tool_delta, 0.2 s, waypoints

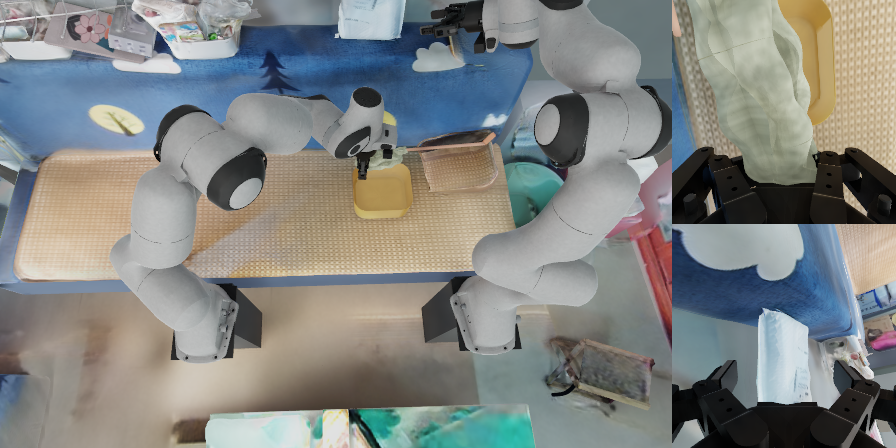R 251 868 933, -84 44 31, -44 -23 -87, 85. L 80 1139 630, 2 100 -3, -7 -3 -100, 0. Camera 1360, 0 93 36, 100 0 0

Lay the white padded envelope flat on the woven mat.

R498479508502497499501 L513495500503497498501
